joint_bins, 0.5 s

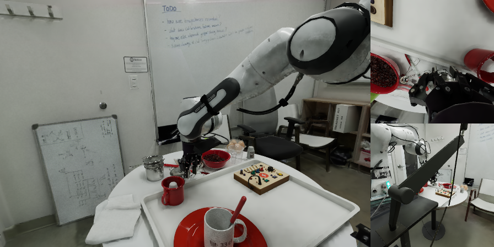R joints 4 80 12 -52 -14 133 -2, 748 147 57, 2 2 -100, -31 95 1, 43. Camera 119 489 480, 86 -44 -26, -47 -88 -4

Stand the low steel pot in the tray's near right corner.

129 132 126 134 130 127 127 131
